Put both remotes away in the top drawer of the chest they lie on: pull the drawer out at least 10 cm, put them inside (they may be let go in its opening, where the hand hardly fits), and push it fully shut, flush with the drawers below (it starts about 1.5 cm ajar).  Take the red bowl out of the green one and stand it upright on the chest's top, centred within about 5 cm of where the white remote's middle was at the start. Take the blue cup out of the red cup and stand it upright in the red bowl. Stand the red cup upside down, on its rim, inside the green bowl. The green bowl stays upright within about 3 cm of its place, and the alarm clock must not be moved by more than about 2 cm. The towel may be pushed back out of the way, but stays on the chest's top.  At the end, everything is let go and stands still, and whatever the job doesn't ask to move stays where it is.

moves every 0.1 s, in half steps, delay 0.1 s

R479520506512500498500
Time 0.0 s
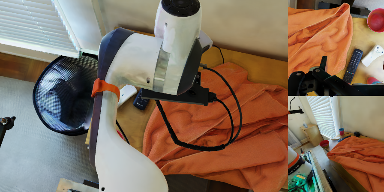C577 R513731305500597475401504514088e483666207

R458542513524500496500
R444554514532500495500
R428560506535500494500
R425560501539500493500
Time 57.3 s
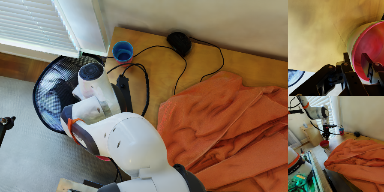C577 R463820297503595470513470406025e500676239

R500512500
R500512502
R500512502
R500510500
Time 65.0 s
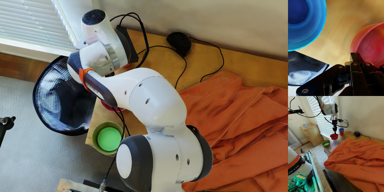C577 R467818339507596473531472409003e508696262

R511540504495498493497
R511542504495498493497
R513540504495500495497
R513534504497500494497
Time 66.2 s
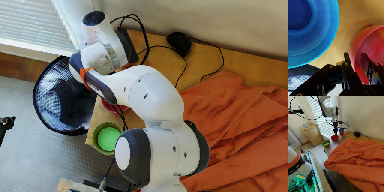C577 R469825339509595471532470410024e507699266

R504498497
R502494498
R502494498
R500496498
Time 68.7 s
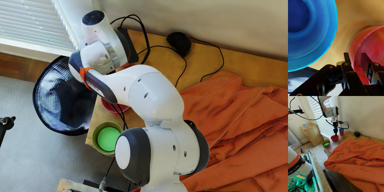C577 R469824339510595470530469410024e507699266

R502408526524524486500
R505404532528530483500
R506422534529532483500
R504440536529534483500
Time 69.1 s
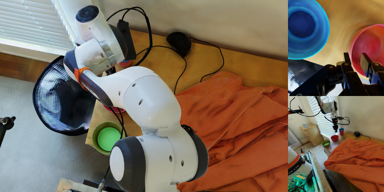C577 R470812344515597479518477404024e505693261

R505456538529536483506
R503466542531536482506
R505476542531532482505
R507484539530526485500
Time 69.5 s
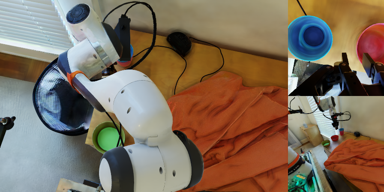C577 R471804348521597490500490401030e501687257

R506488534524522486500
R505492528519516491500
R504494526517514491500
R505496528519514491500
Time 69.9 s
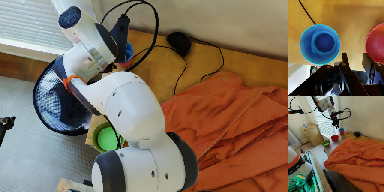C577 R471802352527596497489500401030e497685255

R505496530519514491500
R503496530519516491500
R500498524515512493500
R499498518511506496500
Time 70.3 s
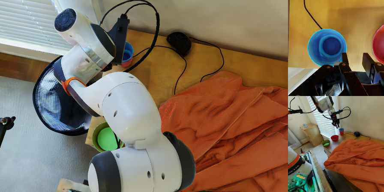C577 R472801354531595502482508402030e496685255

R498500514508504499500
R500500512
R502502512
R500502510
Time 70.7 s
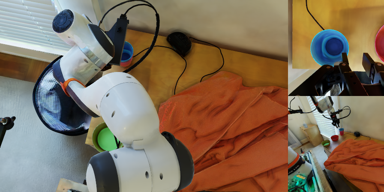C577 R472801355532595504480511403030e495685255

R499502508
R499502504
hold
hold
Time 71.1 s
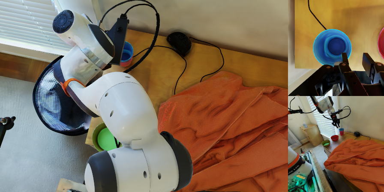C577 R472801356532595505479512403030e495685255

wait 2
R508518501
R514530500
R516540501
R510538500
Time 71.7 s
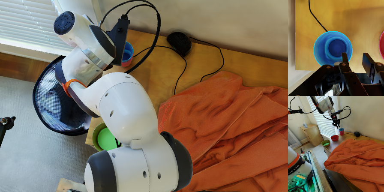C577 R474803356533594506479513403030e495685256

R505538503
R501536504
R499534506
R499532506
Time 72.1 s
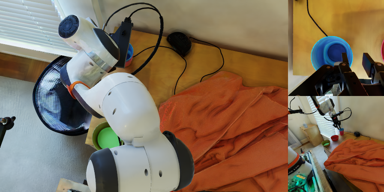C577 R476806356533594506480513403030e495686256

R499532506
R499532506
R497530507
R495526507
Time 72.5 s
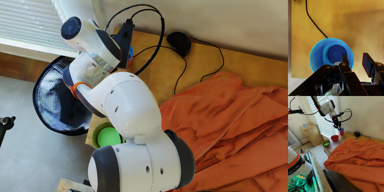C577 R477809356533594506480513403030e496687257

R493520507
R493516507
R493514507
R493512507
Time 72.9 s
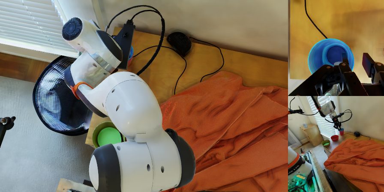C577 R477810356533594506480513403030e496687258

R493512507
R495508507
R495504507
R497500507500500500470
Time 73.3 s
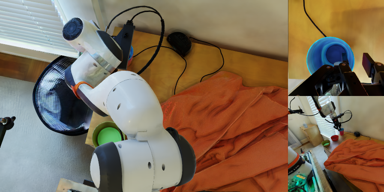C577 R477812356532594505479513403030e497688259

R499498504500500500470
R500496500500500498473
R502496498500500498482
R501498496498500498491
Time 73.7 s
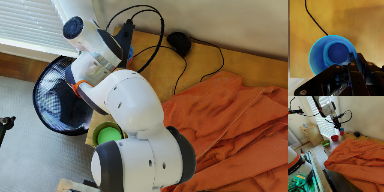C577 R476812357532595506479513403006e497689260

R501498496
R501498496
R501498496
R501498496
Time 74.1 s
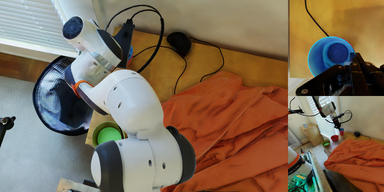C577 R476812357532595506479513403004e497689260

hold
hold
hold
hold
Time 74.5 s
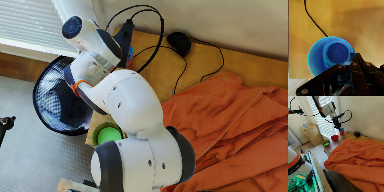C577 R476812357533594505479512403004e497689260

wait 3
R500454500
R500410500
R499368496
R505342493
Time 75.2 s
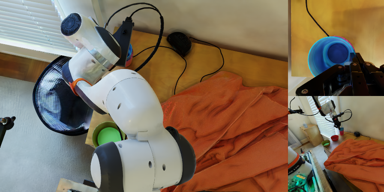C577 R476807358532595504479512403004e496688258

R500370464502514498496
R495410436502530498496
R488460417500542498496
R486496407500548498496
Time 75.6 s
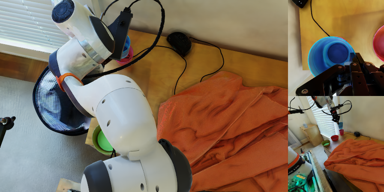C577 R474789355532595502471512405004e493681250

R488512409502552498496
R491516414502554498496
R492514418502556498496
R493510422502556498496
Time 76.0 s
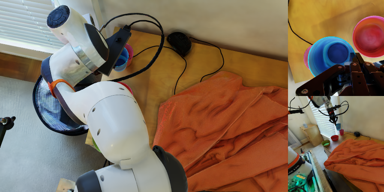C577 R470791344531595493449510415004e491678247

R490516417503554495496
R487522415503550495496
R491520426503540495496
R493520434503528495496
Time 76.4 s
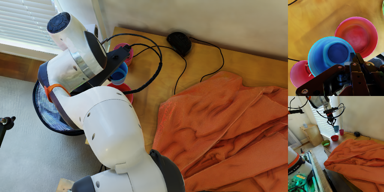C577 R468793335528595485431510429004e489677245

R497520446506520497496
R496522454506514497496
R497520460506512499496
R498518468506510499496
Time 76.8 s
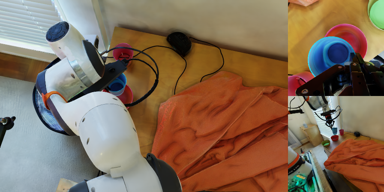C577 R466797326528594481423510437004e488675242

R500514474508508499496
R500512478508508499496
R498510478508506499496
R498510478506506499496
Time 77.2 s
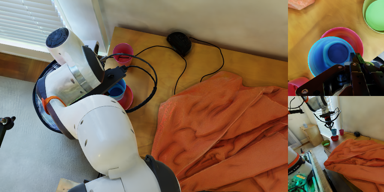C577 R465800323528594480421511439004e487675242

R499508480506506499496
R499506484506506501496
R502502489506506501496
R503500493508504501496
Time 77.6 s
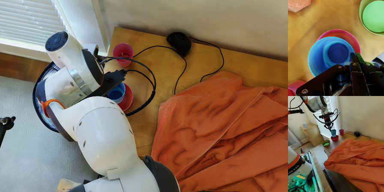C577 R464802321528594479420510440004e487675241

R505498495508504499496
R505498495508504499496
R505498495506504499496
R505498495
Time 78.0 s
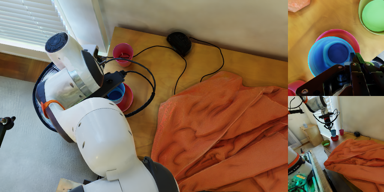C577 R464802320528594480420511441004e486674240

R508498497
R506498499
R504500499
hold
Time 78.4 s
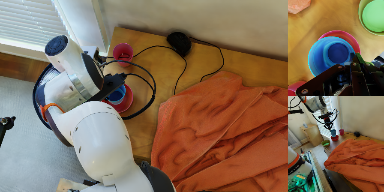C577 R465801320528594482419513442004e485673238

hold
hold
hold
hold
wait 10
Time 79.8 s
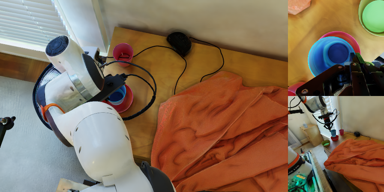C577 R465802319528594482419513442004e485673238

R499498504
hold
hold
hold
hold
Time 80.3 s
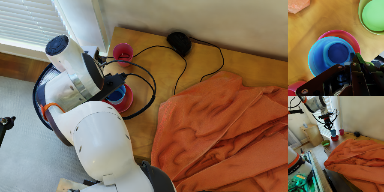C577 R464802320527594482419512442004e486674239

hold
R504522499506500499496
R504542499512500498496
R506556497515500495496
R507548495513500494496
R505544493509500494496
R506536497508500497496
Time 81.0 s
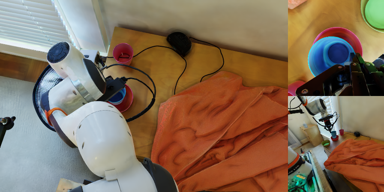C577 R464807320528595486420515442004e486674240

R506532499508502497496
R506530499508502497496
R506528499506502497496
R504526499506502497496
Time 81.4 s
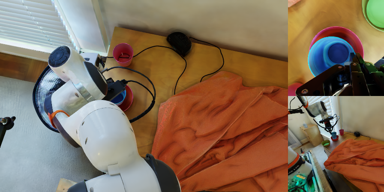C577 R465811320528595487420516442004e487676243

R504526499506502497496
R504526499506502497496
R504522499
R502516500
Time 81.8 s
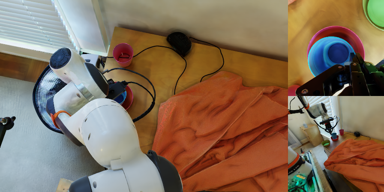C577 R465814320528595487420516443004e488677244

R502510500
R502506502506500497524
R504504501506500497524
R504504501506500497523
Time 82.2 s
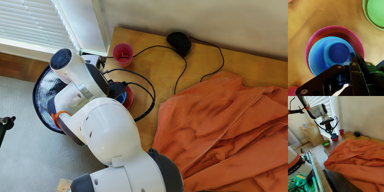C577 R465815320528595487420516443009e489677245

R504504499504500497514
R504504497502500498505
R502502498
hold
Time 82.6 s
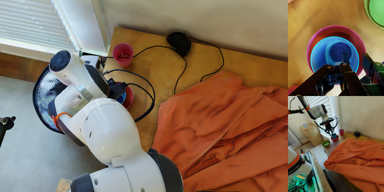C577 R465816320529595489420518443028e489677245

hold
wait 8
R495474509496492489500
R493448517492482479500
R489442530486474468500
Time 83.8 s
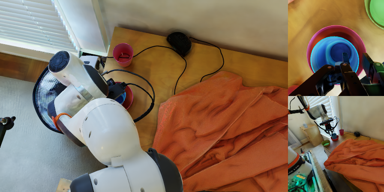C577 R465816320530595489420518442027e488677245

R485446541481468463500
R482464548479468461500
R483484554475468464500
R488500557473470464540
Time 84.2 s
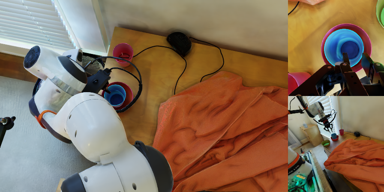C577 R463807325551586491436530429027e484680249

R492510560471470464540
R494512562471470464540
R495512564471470462540
R497510567471470462532
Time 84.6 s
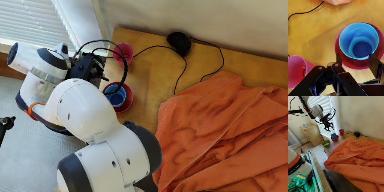C577 R462806333567574494455534417051e479688260

R500510569473472462524
R502510571473472462516
R506510570473472460507
R510512571473472460500
